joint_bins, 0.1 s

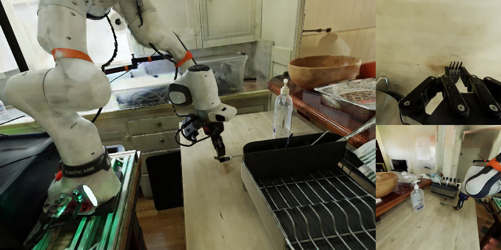R joints -101 -32 131 -146 78 163 -41, 423 104 40, 15 -2 -99, -1 100 -2, 24. Camera 280 -550 503, 5 90 -43, 99 -10 -11

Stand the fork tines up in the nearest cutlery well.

143 131 109 127 113 120 139 0
